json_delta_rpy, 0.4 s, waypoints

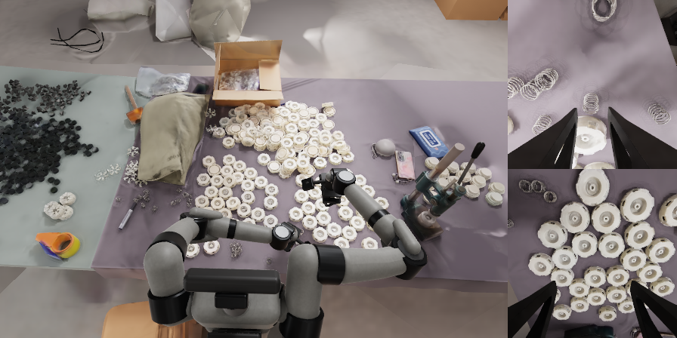R 442 -309 174, -1 0 -100, 100 4 -1, 79. L 286 -157 43, 0 -1 -100, -84 55 0, 32. Camera -130 -44 1203, 56 2 -83, 4 -100 0

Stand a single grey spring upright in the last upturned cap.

{"right": {"position": {"x": 0.0, "y": -0.1, "z": 0.1}, "grip": 0.88}, "left": {"position": {"x": 2.0, "y": 0.7, "z": -18.9}, "rotation": {"roll": 0.2, "pitch": -0.6, "yaw": -0.4}, "grip": 0.37}}
